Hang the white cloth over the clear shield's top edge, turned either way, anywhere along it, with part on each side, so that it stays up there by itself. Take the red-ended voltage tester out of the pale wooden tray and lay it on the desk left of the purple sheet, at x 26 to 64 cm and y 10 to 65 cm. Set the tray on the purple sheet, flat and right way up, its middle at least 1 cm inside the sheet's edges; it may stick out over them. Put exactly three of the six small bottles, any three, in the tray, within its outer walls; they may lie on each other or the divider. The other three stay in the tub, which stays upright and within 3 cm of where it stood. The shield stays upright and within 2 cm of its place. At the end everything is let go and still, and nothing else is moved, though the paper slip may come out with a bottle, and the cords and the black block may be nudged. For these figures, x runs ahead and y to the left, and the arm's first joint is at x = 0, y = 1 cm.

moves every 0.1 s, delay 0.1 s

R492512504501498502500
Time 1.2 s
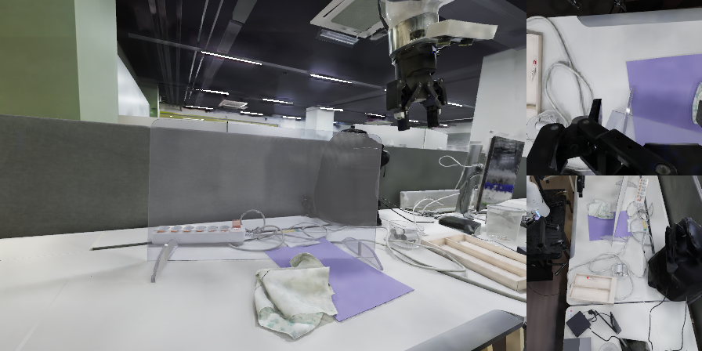C507 R584488369519598496407517468089e583400254

R484523507502495503500
R476534510503493505489
R471540511502491506489
R469542511502491507491
R477531508502493506500
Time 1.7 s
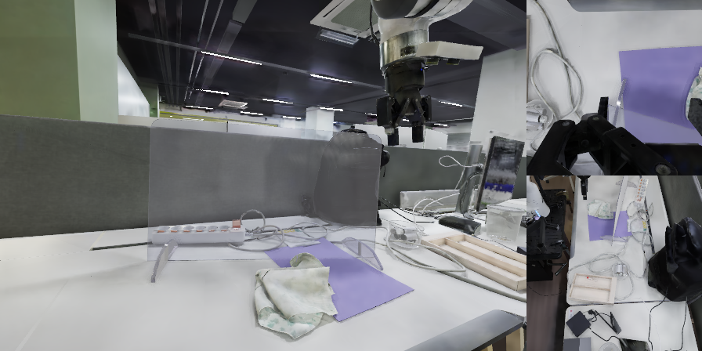C507 R578497372516599500408515463077e582400257

R477531509502493506493
R476531510503492506493
R473535511503491507494
R478529508502492506500
R478531508502492506493
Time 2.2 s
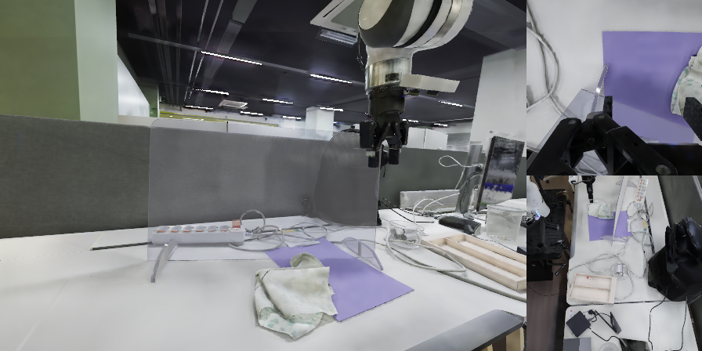C507 R570509376511599505411512455070e581399263

R477532510502492507493
R474536511503491507493
R479530509502493506500
R479532510502493506492
R477533511502493506492
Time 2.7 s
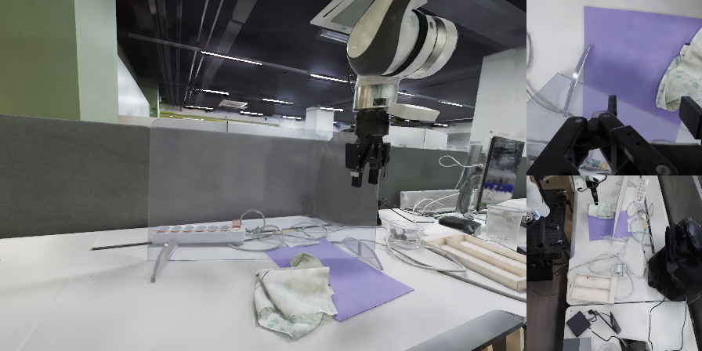C507 R561521379504600509415508448062e579399272

R475536512503492506495
R480530510502493505500
R480531510502493505493
R479533512502492505493
R476536513503491506494
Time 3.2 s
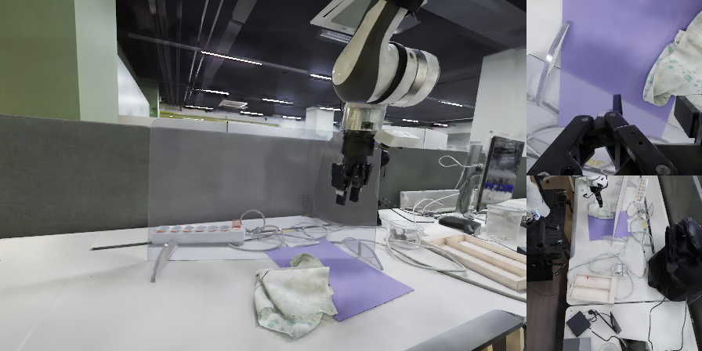C507 R553533383496599512419504441051e575400282

R481530511503493504500
R481531513503493504493
R480529514503493504493
R479528515503493504494
R480526515502493503500
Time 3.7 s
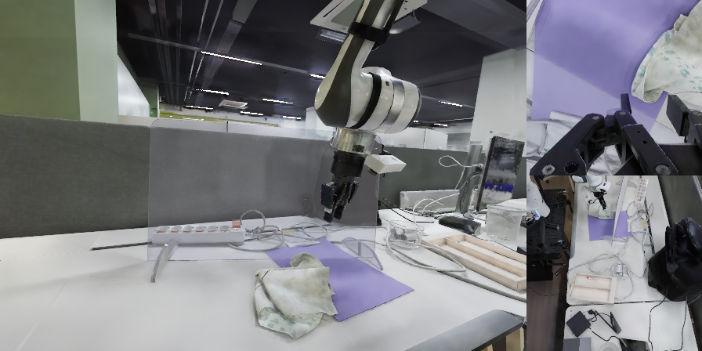C507 R546544385490598514424501435041e569402292

R484521513502494503500
R487517513502495503500
R491513512502496502500
R493511511502497502500
R494509510502497502500
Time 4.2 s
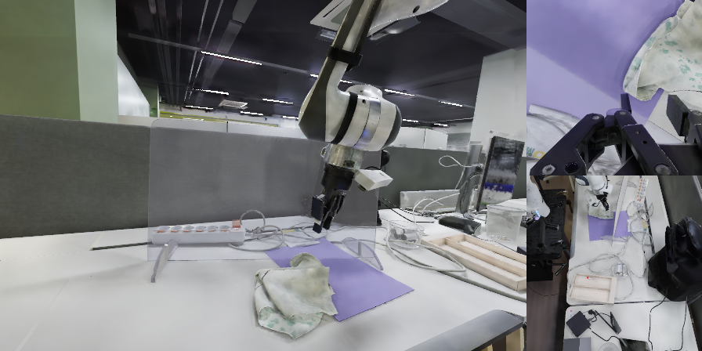C507 R540552387486598515429500430041e564406301

R494508509502497502500
R494508509502498502500
R494508509501498502500
R495506508
R497504508
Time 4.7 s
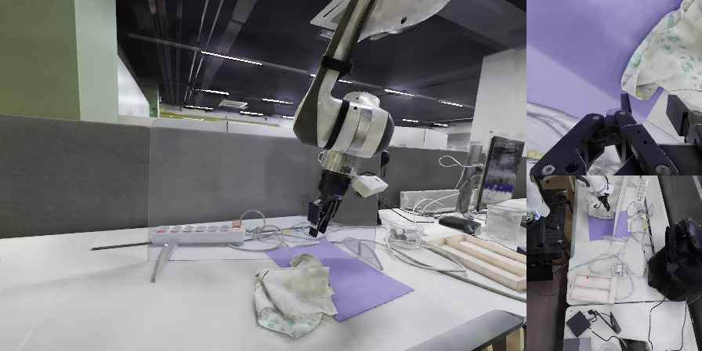C507 R538555388484597515430500428041e563408304

R498502507
R499500506
R499499506
R499499505
R500500504
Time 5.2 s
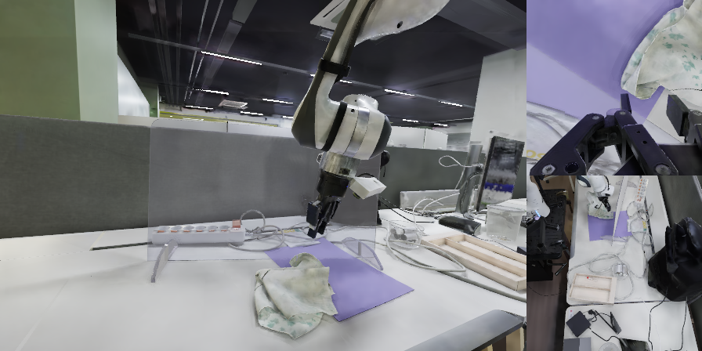C507 R537556389483597515431499428041e563409305

R500500503
hold
hold
hold
hold
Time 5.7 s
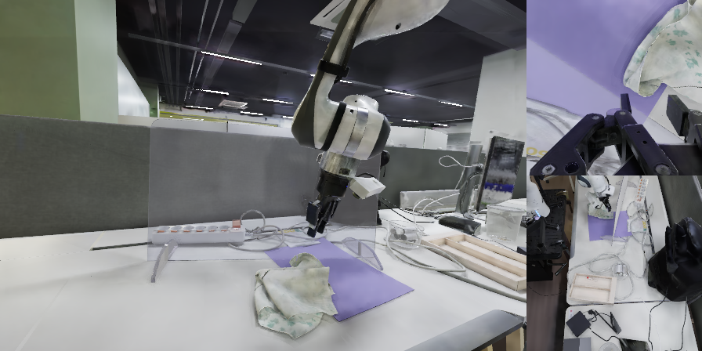C507 R537556390483597516431499428041e563410306

hold
R498510501
R497520502
R495531503500501500500
R495536504
R496530505
R496527506
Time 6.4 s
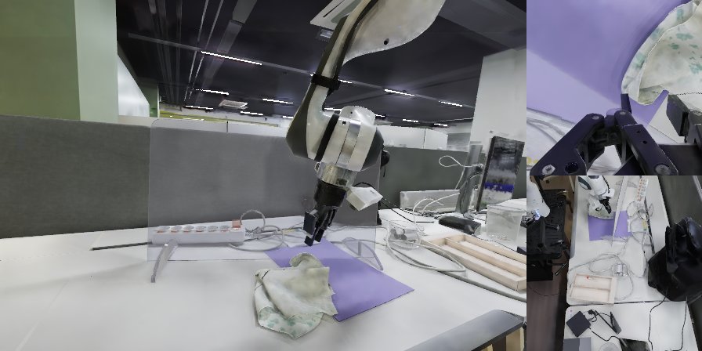C507 R536563390483597516430500428041e561413312

R496521507
R496518507
R497514506
R497512505
R498511504
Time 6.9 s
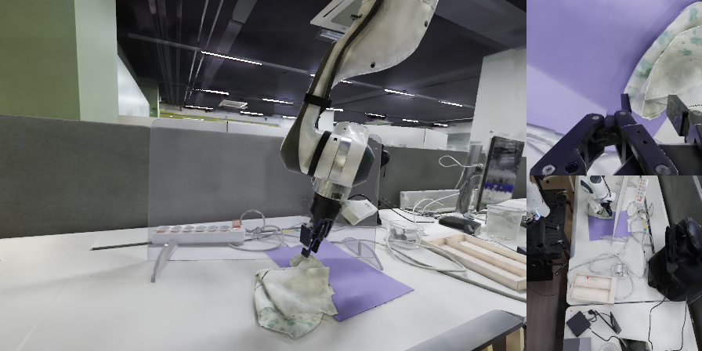C507 R534571392483597516430499428041e560418319

R498510503
R498508503
R499508503
R498508502
R499506501
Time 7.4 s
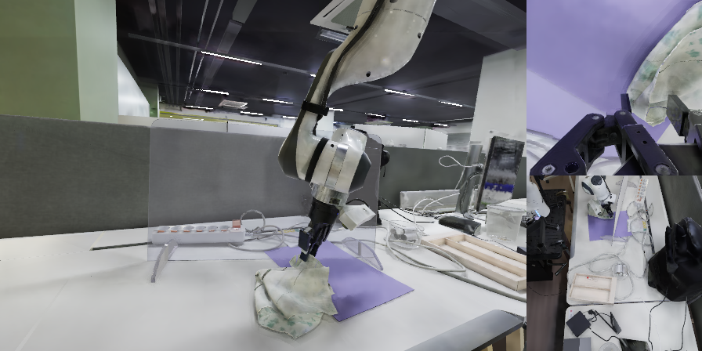C507 R534574393483597516430499428041e560421322

R499504501
R499502501501500500460
R500501501501500500460
R500500501500500500463
R500500500500500500473
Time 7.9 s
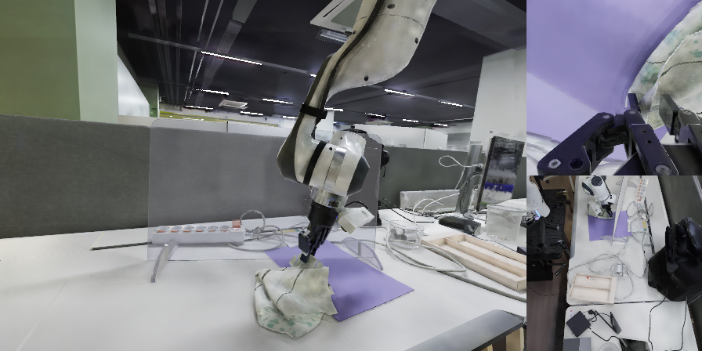C507 R533576393483597517430500429022e561422323

R500500500500500500483
R500500499500500500493
R501500499500500500495
R501500499500500500495
R501500499500500500495
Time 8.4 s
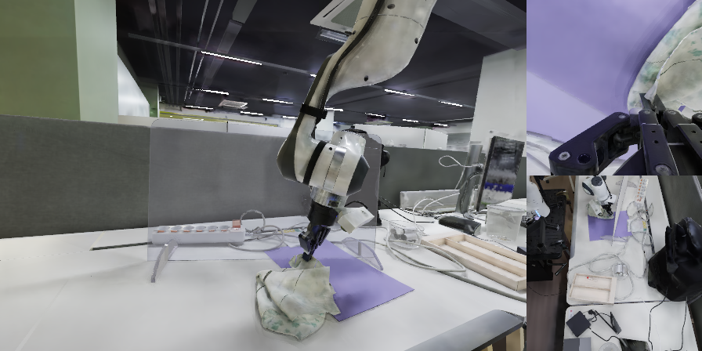C507 R533576393482597517430500429006e561422323

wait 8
R501496499
R501492499
R501485499
R501477499
R501457497500502499495
R501439495
R498423491498505500495
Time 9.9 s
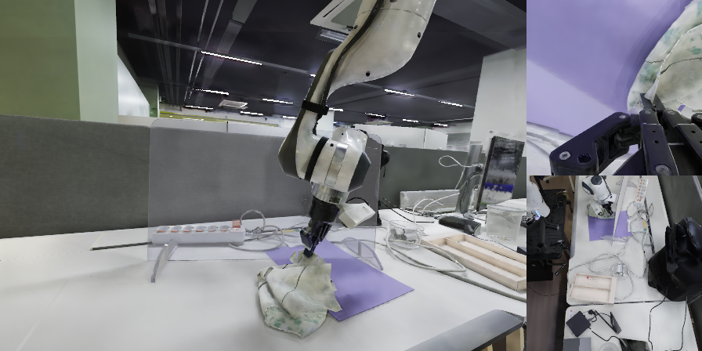C507 R535572395483597519430502429005e561419320

R497412487498507501495
R497432484498506502496
R499432480497510502496
R502432479497514501496
R503425481497518501496
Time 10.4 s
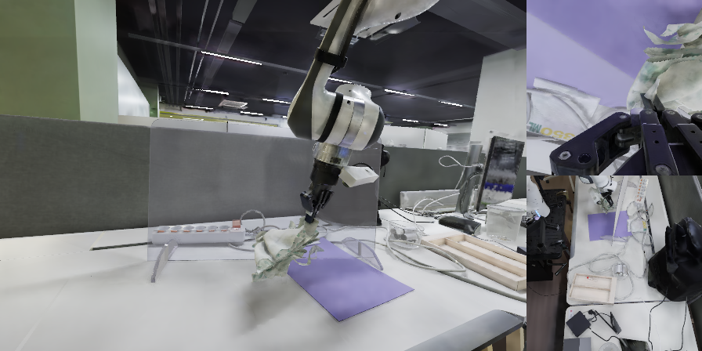C507 R534547396484596522425502434004e563407301

R502418481498519501496
R503414480498520502496
R505414479499520501496
R507415480499521501496
R509416481499521500496
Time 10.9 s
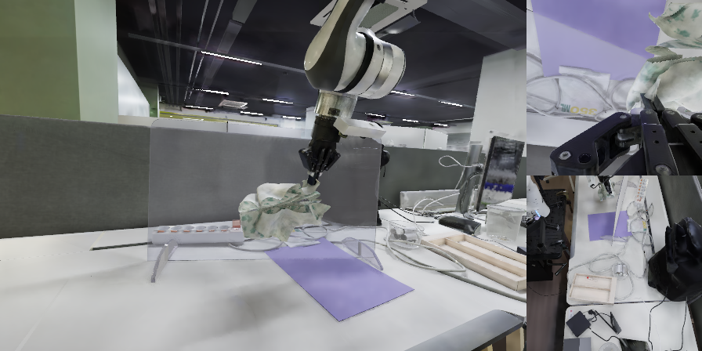C507 R533519394487596525413501451004e573400281

R510416484499521499496
R510416487499521499496
R510416490500522498496
R510417492500522498496
R509420503500521497496
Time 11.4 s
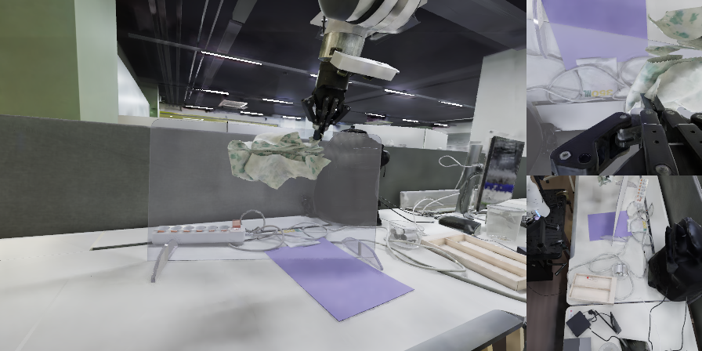C507 R533490390490596528404498472004e581399265

R508423514500520497496
R506440526499515497496
R505457532499511496496
R504474534498508496496
R503484532497506496496
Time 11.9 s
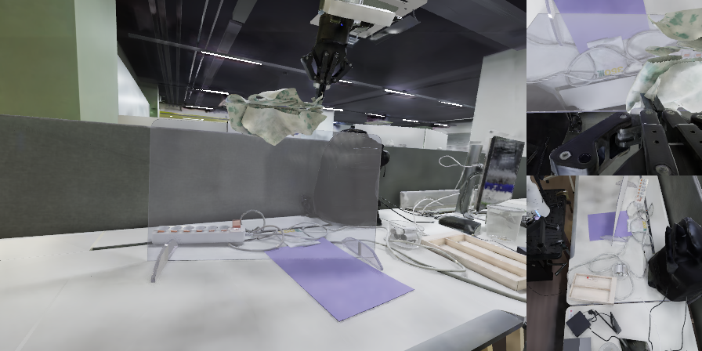C507 R533465395493595531401497486004e580399262

R504488527497505496496
R504489522497505496496
R505489518498505496496
R506489515498504497496
R506490512498504497496
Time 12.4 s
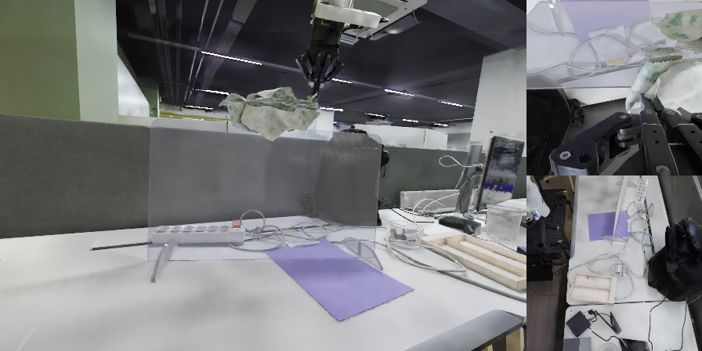C507 R532462404494595531401498488004e577399271

R507491511498504497496
R507491510498504497496
R507491510497504497496
R507492508497504497496
R507494506498503497496
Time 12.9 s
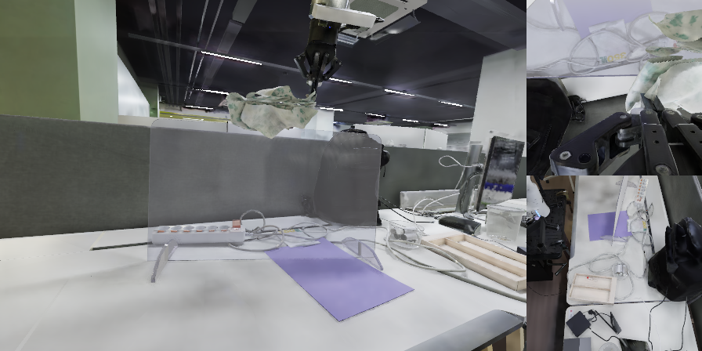C507 R531461408495595531401499488004e575399274

R507495503498503497496
R508496501498503497496
R508495501498503497496
R508495500498503497496
R508496501499503498496
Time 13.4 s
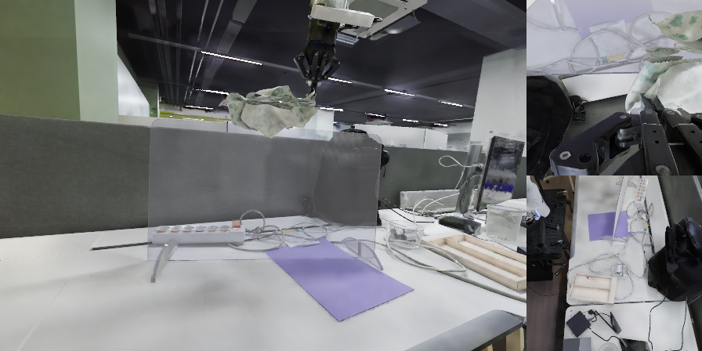C507 R531460408496595530401499489004e575399275

R506498501499503498496
R503499501
hold
R498501500
R498501499
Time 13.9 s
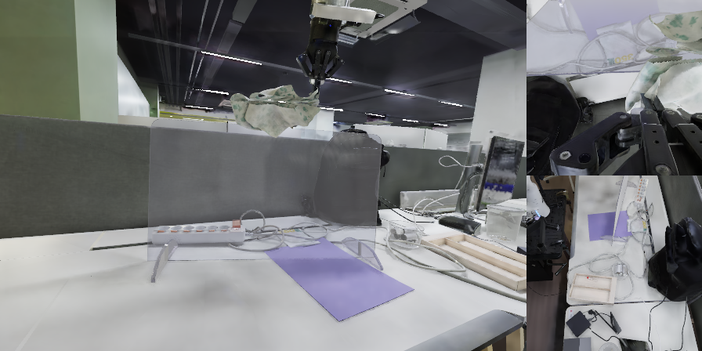C507 R534459409498596529400501491004e575399276

hold
hold
hold
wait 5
R498502508497499501496
R497504517494498502496
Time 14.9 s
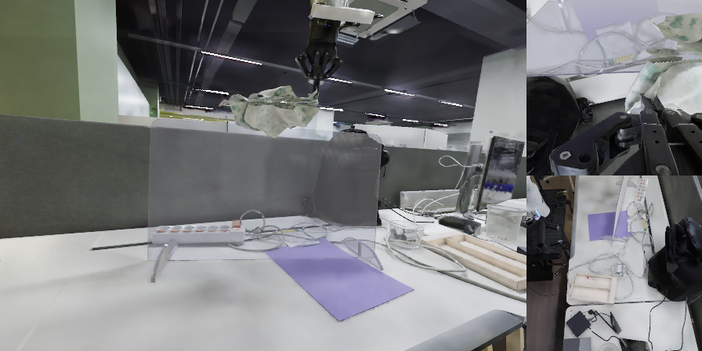C507 R533459409499596529400501492004e574399277

R495509524492498503496
R492513529491497504496
R490518528493496504496
R490520525495496503496
R491520520497497503496
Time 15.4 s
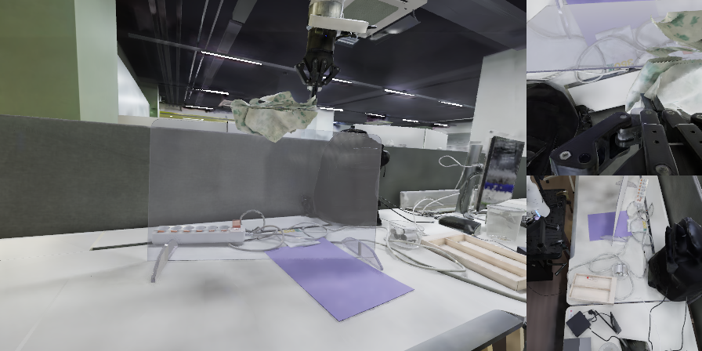C507 R533463415498598522400500492004e571401285

R492519516498497503496
R493517513499497504496
R494516513500497504496
R494515515496498504496
R494515515493498503496
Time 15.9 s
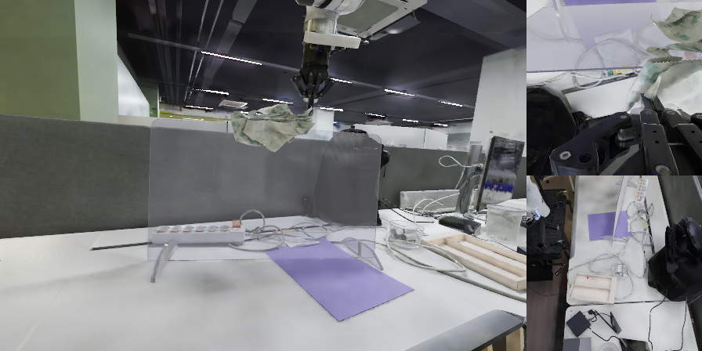C507 R532470418499598518400500491004e569402291

R495512514493498503496
R495510514489498502496
R495508513486498502496
R495507513484498502496
R495507515482497501496
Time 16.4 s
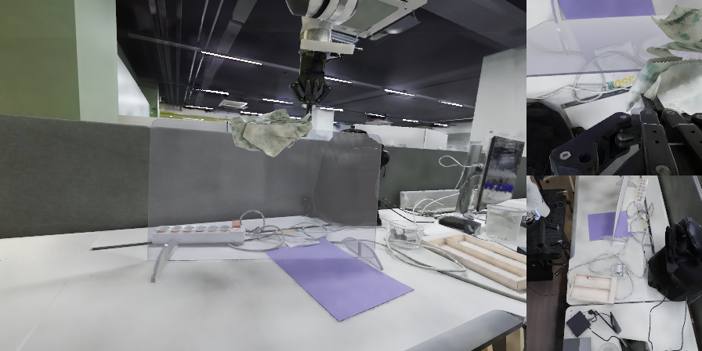C507 R532474420500600507400501492004e566406300

R494508517480497501496
R494508517482497502496
R494507517488497503496
R494506515494497504496
R495503511497497504496
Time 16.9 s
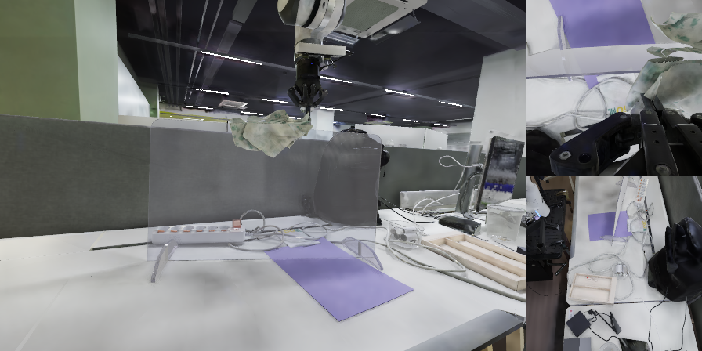C507 R532476422503599488400502492004e561415315

R495501508498498505496
R496501506498498505496
R497502505499498504496
R499502503499499503496
R498501501
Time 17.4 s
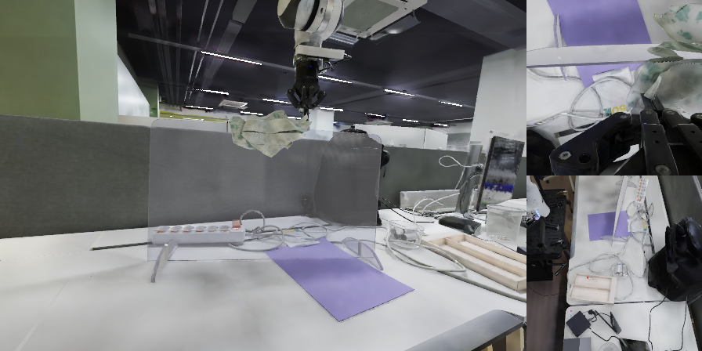C507 R531476425501599486400500491004e560419319

R498500499
R498499498
R499499498
hold
hold
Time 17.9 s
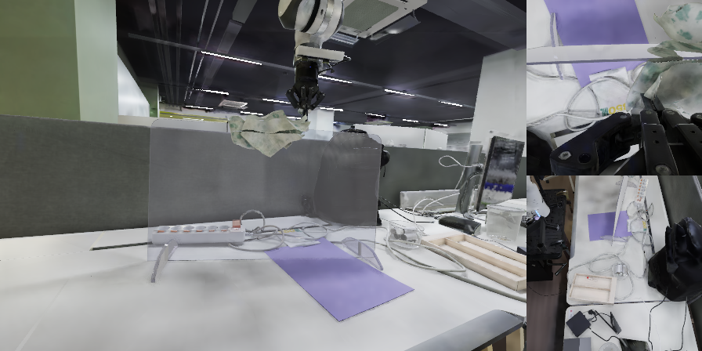C507 R531476425500599485401498490004e561420320

hold
hold
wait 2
R501500498500500500531
R500500498500500500531
R500500498500500500529
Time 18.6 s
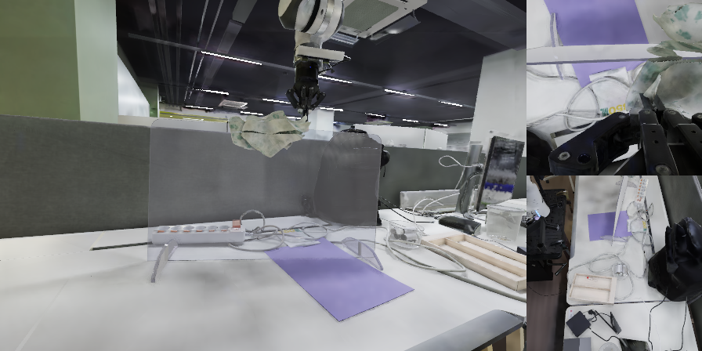C507 R531476425500599485401498490011e561420320

R500500498500500500518
R500500498500500500509
hold
hold
hold
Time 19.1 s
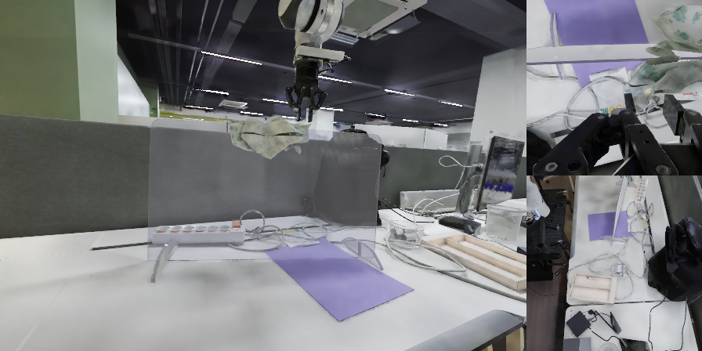C507 R531476425499599485401498490034e561419320

hold
hold
hold
hold
hold
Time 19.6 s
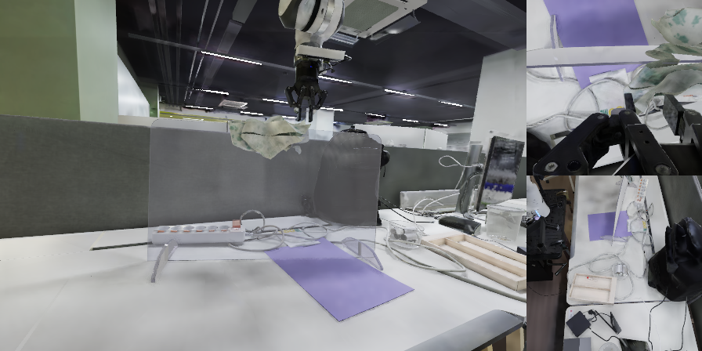C507 R531476424499599485401498490034e561419319

hold
R503487498
R507474494501500500500
R520470491502501499500
R533470488
R542475487
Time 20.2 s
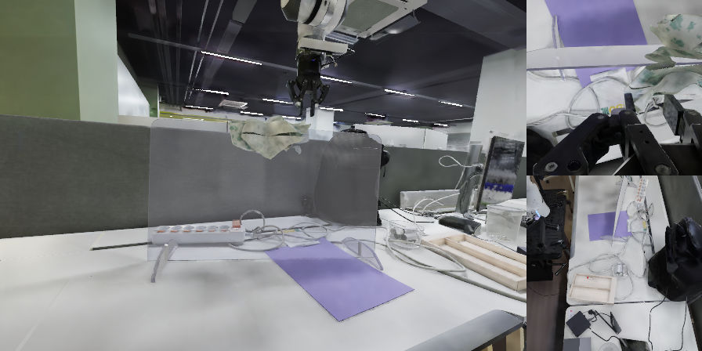C507 R533471423499599487400497491034e562417317

R550488487501500498500
R554499488501499497500
R555507489501499497500
R541508494502498497500
R540508496503498497500
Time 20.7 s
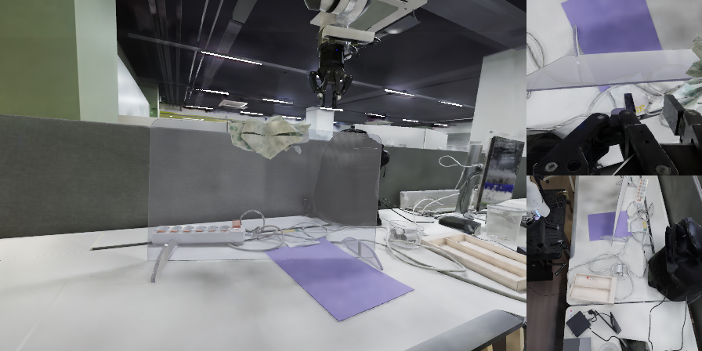C507 R549466418498599487400497493034e568411310

R542508496503498497500
R549508496504499497500
R541506497503499497500
R542505497503499497500
R544505497504498497500
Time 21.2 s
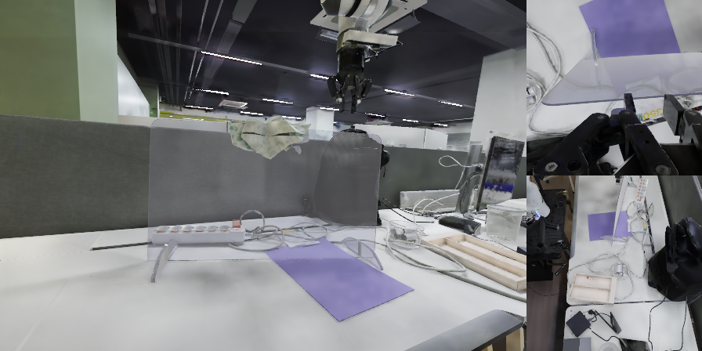C507 R563469416499599488400498494034e572408305

R549506497504498497500
R540504498503498497500
R542504498503498497500
R544505498504498497500
R549506498504499497500
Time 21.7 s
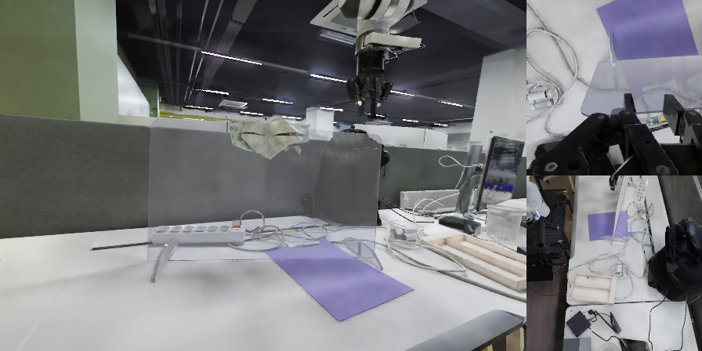C507 R577471413500599489400499494034e575405301

R540505499503499497500
R541507499503499497500
R542510500504498497500
R547513500504498496500
R539510500503498497500
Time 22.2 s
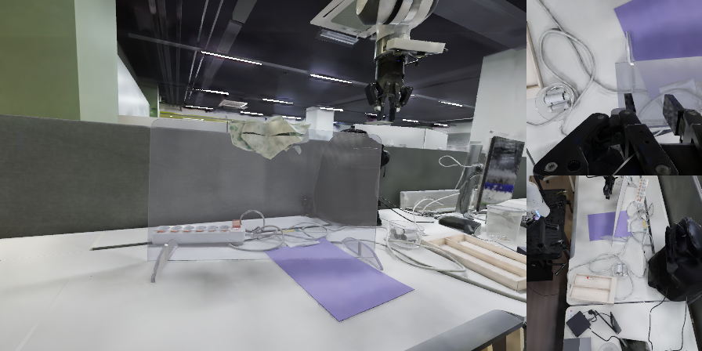C507 R591475412500600492400499495034e577404298

R539513500503498497500
R540516502503498497500
R544520502503498496500
R537515502503498497500
R536518503503498497500
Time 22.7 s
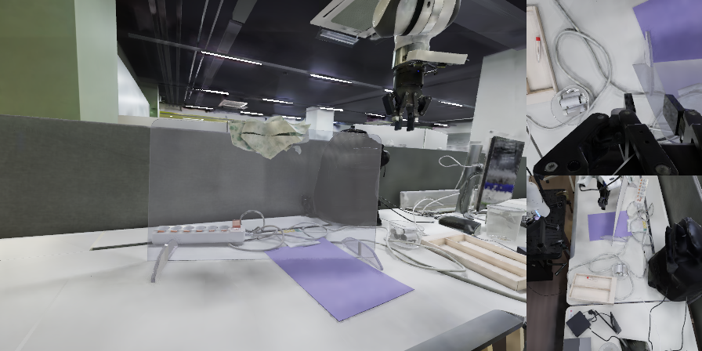C507 R604482410500600493400500495034e580404297

R536522505503498497500
R539528506503498496500
R532522506502498497500
R532526508502498497496
R532529510502498497500
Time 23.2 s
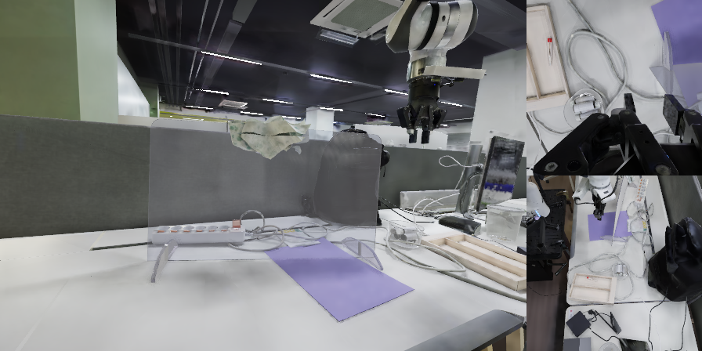C507 R614491408501600495400501495034e582404297

R534535511502498497500
R529529511502499497500
R529530512502499498500
R530531513502499498500
R532535513502498498500
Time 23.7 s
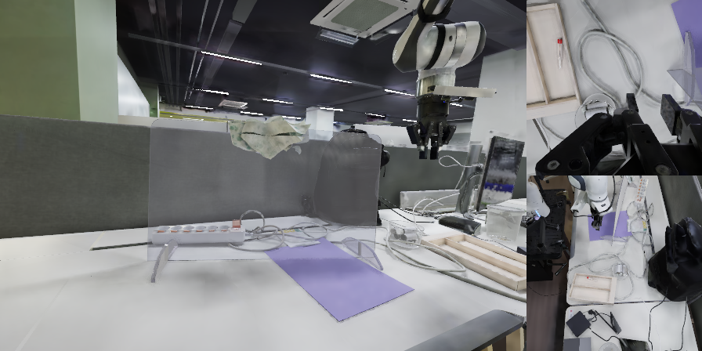C507 R623502408503600496400503496030e583406301

R527528513
R528530513
R529532514503499499500
R532536514503499499500
R528529512
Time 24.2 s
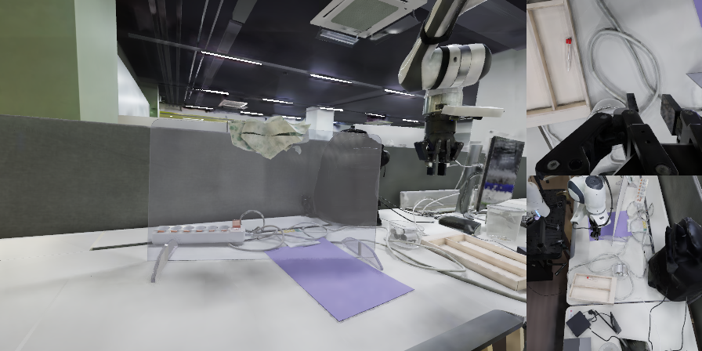C507 R631514409504600497400504496030e585408306

R529530512502499499495
R530532513502499499495
R533536514503499499500
R528529513502498499500
R530531513502498498500
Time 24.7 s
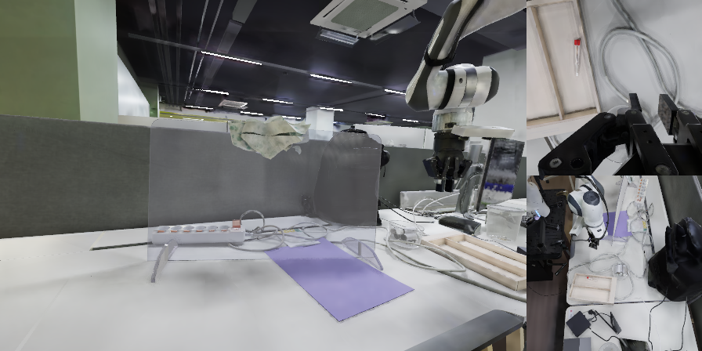C507 R639526409503600498400503497025e587412312

R530532515502498498500
R533536516503498498500
R529528516502498498500
R530530517502498499500
R531532519503498499500
